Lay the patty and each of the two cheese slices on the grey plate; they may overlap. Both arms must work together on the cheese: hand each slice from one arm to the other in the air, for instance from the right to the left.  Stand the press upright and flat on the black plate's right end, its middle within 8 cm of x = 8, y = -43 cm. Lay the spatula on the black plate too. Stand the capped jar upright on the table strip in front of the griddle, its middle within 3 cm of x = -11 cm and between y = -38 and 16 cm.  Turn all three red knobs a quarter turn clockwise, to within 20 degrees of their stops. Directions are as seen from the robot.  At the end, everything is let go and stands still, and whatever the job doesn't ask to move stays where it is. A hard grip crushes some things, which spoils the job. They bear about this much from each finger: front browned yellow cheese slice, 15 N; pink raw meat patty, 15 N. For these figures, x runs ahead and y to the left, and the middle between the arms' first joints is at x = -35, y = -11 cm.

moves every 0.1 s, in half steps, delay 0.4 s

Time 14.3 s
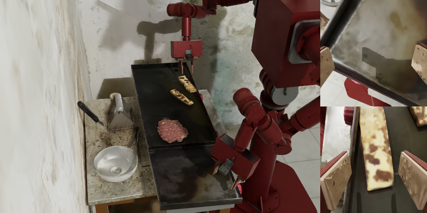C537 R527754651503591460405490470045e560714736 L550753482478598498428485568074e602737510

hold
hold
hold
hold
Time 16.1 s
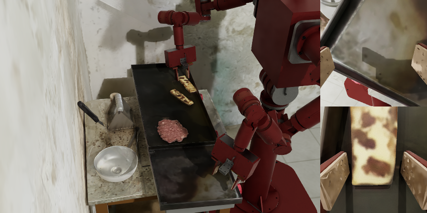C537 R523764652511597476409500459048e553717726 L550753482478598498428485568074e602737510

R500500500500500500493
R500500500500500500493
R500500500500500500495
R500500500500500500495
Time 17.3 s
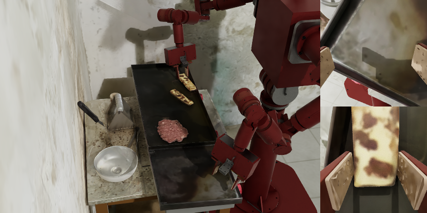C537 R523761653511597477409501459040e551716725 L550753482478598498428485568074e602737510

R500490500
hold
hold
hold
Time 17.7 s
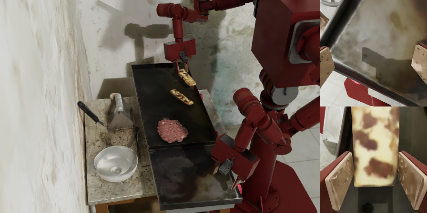C537 R523755652511597477409501459040e549716723 L550753482478598498428485568074e602737510

R492498489500502500500e496502489
R474496460495506503500e487508464
R453490422491512507500e480516432
R439484385487518506500e475518399
R437480359485520506500e477518373
R447478342485522504500e486514354
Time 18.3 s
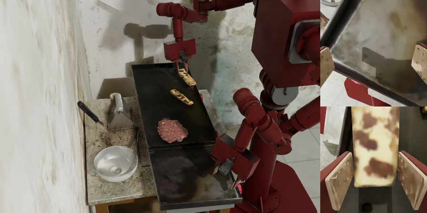C537 R521754650510597476409500459040e548716719 L550753482478598498428485568074e602737510

R463478334486522498500e495506346
R483480334487518494500e508498343
R506482341489516492500e521492351
R524486356494512489500e529486365
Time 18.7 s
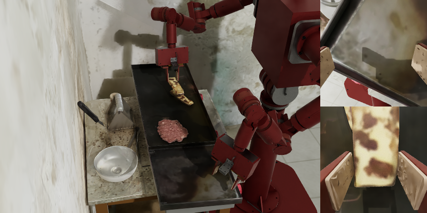C537 R509751625502594467404493473040e544719698 L550753482478598498428485568074e602737510

R535492380498508490500e531482387
R536494410499506492500e529484417
R524496447e519490452
R509498479e507496483
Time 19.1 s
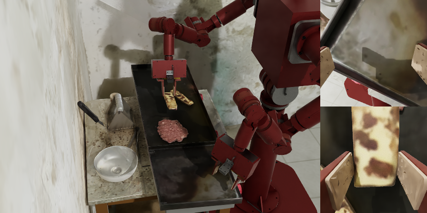C537 R506747592501591459401495487040e546719668 L550753482478598498428485568074e602737510

R503500496
hold
hold
hold
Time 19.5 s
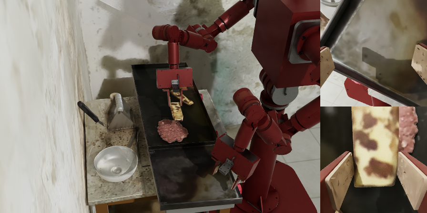C537 R512746577504591459400500491040e551716652 L550753482478598498428485568074e602737510

L493498503500506502500e498500500
L474492514499520504500e491496495
L447486530497538508500e479492489
L424478545494554513500e472490486
L411472563494568515500e465486480
L407468581493580517500e455480477
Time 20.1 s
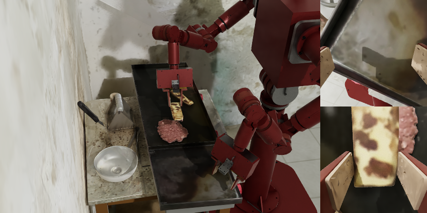C537 R512746576504591459400500491040e551716652 L549752483477597499431485571074e601737509

L407464593493588517500e451476474
L415462606493594517500e448472472
L428464614493596519500e448468472
L446468615493596517500e450466472
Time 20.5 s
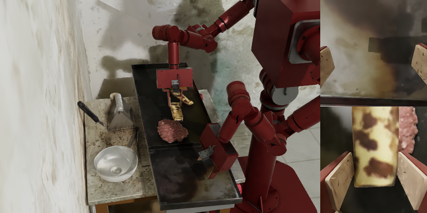C537 R512746576504591459400500491040e551716652 L532748494469595507470483594074e595734506

L462472614496592516500e450464472
L478476606498586514500e454462473
L489480596500580512500e457462475
L499484583502572510500e461462476
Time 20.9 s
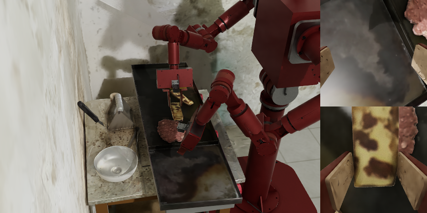C537 R512746576504591459400500491040e551716652 L516741517469592525541489590074e585728500

L506486568505562507500e465464478
L510490554505550505500e470468481
L510490542505538505500e476474486
L508492528504528503500e483480491
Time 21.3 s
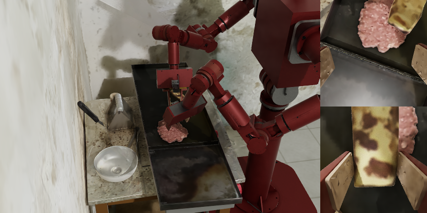C537 R512746576504591459400500491040e551716652 L511736539481589541588497547074e575720495

L504496515502516500500e488486496
L499498504e494494497
hold
hold
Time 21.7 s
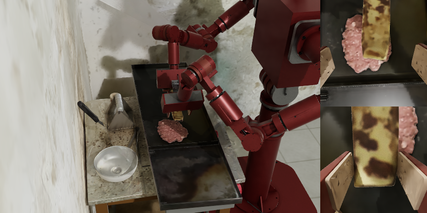C537 R512746576504591459400500491040e551716652 L513734549492587549599499516074e570715492

hold
hold
L501510508500500500495
L500520514500500500495
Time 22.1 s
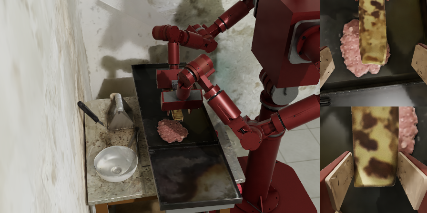C537 R512746576504591459400500491040e551716652 L514734551496587550600499509074e569713491

L500524516500500500494
L500524516500500500495
L500518512e502500490
L500518512500500500493e500498488
Re491498509 L498522512500500500495
Re491496509 L498524516500500500493
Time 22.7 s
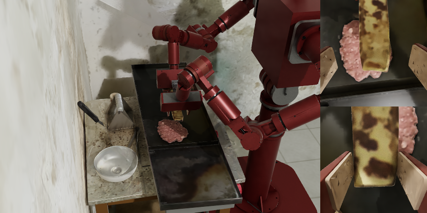C537 R512746576504591459400500491040e551716652 L513737553495587550600500510068e569714492

L500524516500500500495
L500518512
L499508506500500500493e497496491
L500502502500500500495e496494489
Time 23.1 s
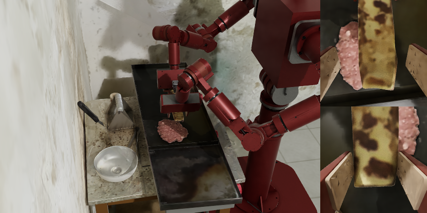C537 R512746576504591458400500491040e550716652 L513741556495587550600500509061e570715491

L500500498500500500493
L500500498500500500493
L500500500500500500493
L500500500500500500493
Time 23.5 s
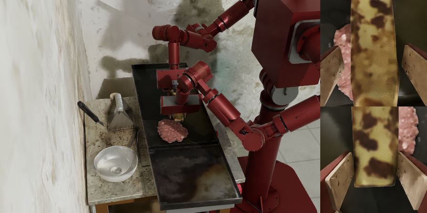C537 R512746576504591458400500491040e550716652 L513745559496587550600500509054e571715492

L500500500500500500493
L500500500500500500493
L500500500500500500493
L500500500500500500493
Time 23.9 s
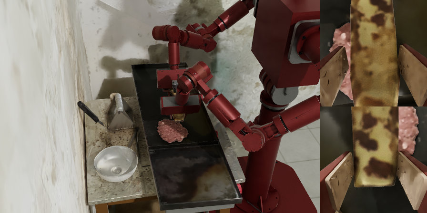C537 R512746576504591459400500491040e550716653 L513745559496587550600500509045e571715491

L500500500500500500495
L500500500500500500495
R500498500500500500514 L500500500500500500506
R500500500500500500514
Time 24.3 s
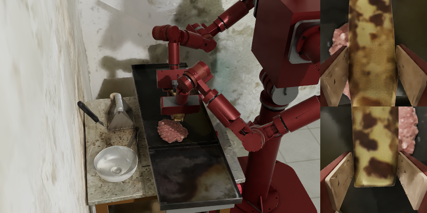C537 R512746576504591458400500492040e550716653 L513745559496587550600500509039e571715491

R498500500500500500505
hold
hold
hold
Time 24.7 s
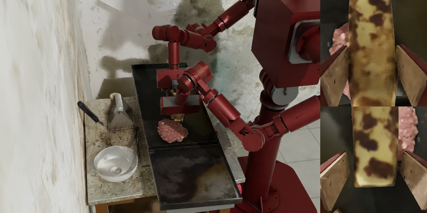C537 R512746576504591458400500492051e550716653 L513745559496587550600500509039e571715491

R500490502 L500494498
R500482502 L501492496
R500480502 L500490498
R499482504 L500492498
R500484502 L500492498
R500486502 L500492498e494490487
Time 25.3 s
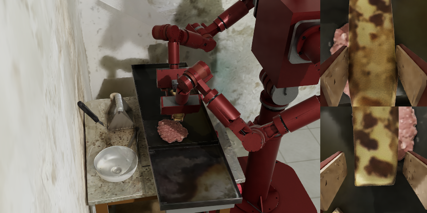C537 R512745576504591459400500491054e549715653 L513744559496587550600500509039e571715491

R500488502 L501494496e494490485
R500488502 L499496496
R500488502 L500496498
R500490502 L500494498
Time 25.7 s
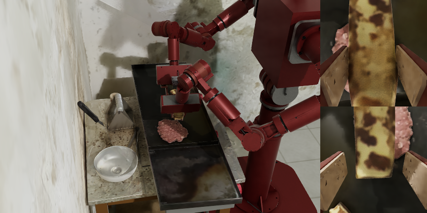C537 R512741577504591459400500491054e548714652 L513743558496587550600500509039e570714490

R500492500 L500494498
R500492500
R500492502e491494507 L500498500
R500494502e491496507 L500496500
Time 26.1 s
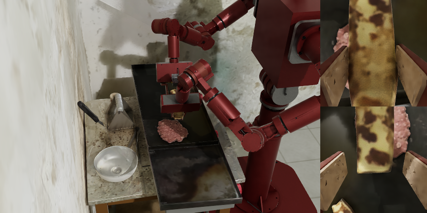C537 R511739577504591459400500491054e547713652 L513742557496587550600500509039e569713489

R498496502 Le496492489
R498496500 L500498498e496492487
R500496500 L500498498
R500494500 L500496500
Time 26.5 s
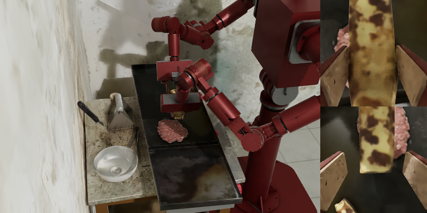C537 R512737577504591458400500491054e546712652 L513741557496587550600500509039e569713488

R500494502
R500496502 L500498498
R500496500 L500498498
R500494500 L500498500
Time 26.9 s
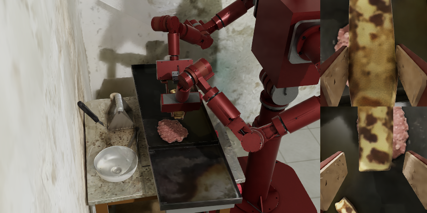C537 R512736577504591458400500491054e546712652 L513740557496587550600500509039e569712487

R500494502 L500496500
R500496500
R498496500
hold
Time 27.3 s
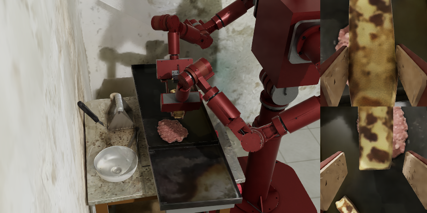C537 R512735578504591459400500491054e545711652 L513740557496587550600500509039e569712487

hold
hold
hold
L496504487e501500492
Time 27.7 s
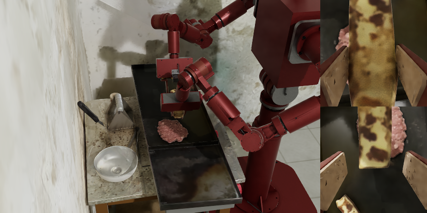C537 R511734578504591459400500491054e545711652 L513740557496587550600500509039e568712486

L486518457503500496500e504500472
L474534417505500495500e510498449
L466544381507498495500e517496430
L461544356511496496500e523492416
L463538343514494500500e527490413
L470530342516490504500e533490416
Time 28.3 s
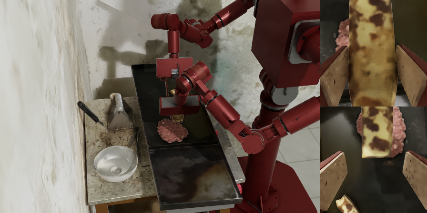C537 R511734578504591459400500491054e545711652 L512741553497586550600499508039e569712484

L477522357516488504500e532488426
L485514386511490506500e527488443
L490506430505494505500e517492466
L496502473e506498487
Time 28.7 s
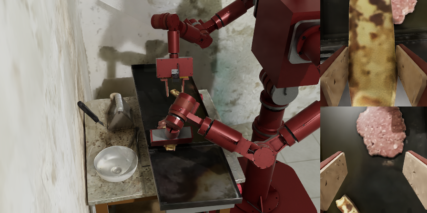C537 R511734578504591459400500491054e545711652 L504751521497581558599497510039e574710466

L499500496
hold
hold
hold
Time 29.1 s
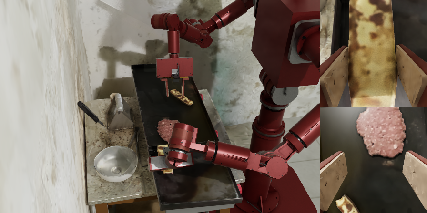C537 R511734578504591459400500491054e545711652 L501753500491577563599499515039e579708456

L500512500
L500522500
L500528500
L500528500
L502518500
L502506500500500500514
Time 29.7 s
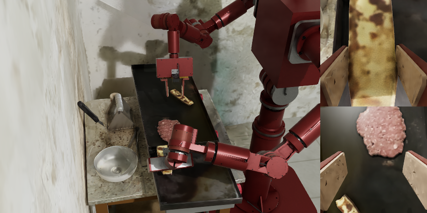C537 R511734578504591459400500491054e545711652 L501754500490577563599500516039e579708456

L500500500500500500514
L500500500500500500505
hold
hold
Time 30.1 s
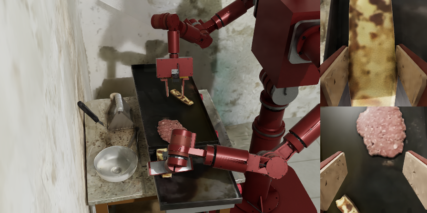C537 R511734578504591459400500491054e545711652 L501758500490577563599500516044e579709457

hold
L500488498
L501476496
L501472496
L501472496
L501472496
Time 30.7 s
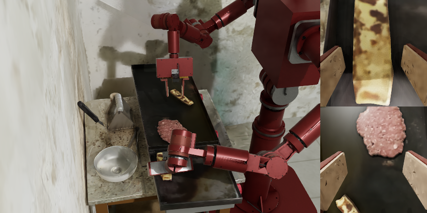C537 R511734578504591459400500491054e545711652 L501758500490577563599500516053e579709457

L499472496
L499470496
L501470496
L500484498
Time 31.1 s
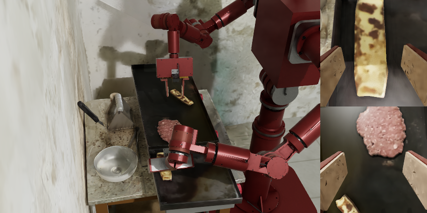C537 R511734578504591459400500491054e545711652 L501754500491577563599500515053e579708456

L500496498
hold
hold
hold
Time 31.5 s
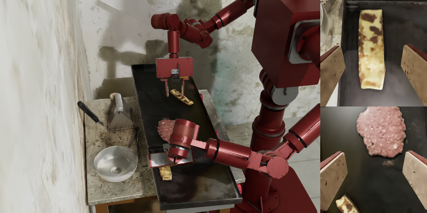C537 R511734578504591459400500491054e545711652 L501748499490577563599500515053e578706454

hold
R498504510500496500500e499504508
R494518538504486503500e492510529
R491534573509476507500e486516554
R491546602513466508500e482520576
R493554622513460506500e484522591
R500556634513458506500e489522597
